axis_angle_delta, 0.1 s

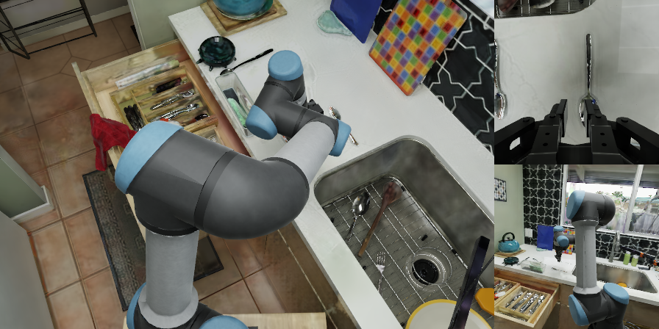R 585 -195 116, 11 -21 -97, -43 87 -23, 18. Camera -91 -41 1058, 51 -1 -86, -2 -100 0

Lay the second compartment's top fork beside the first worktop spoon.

position: 0.3 1.3 -0.1; rotation: 0.22 -0.15 -0.96 4.1
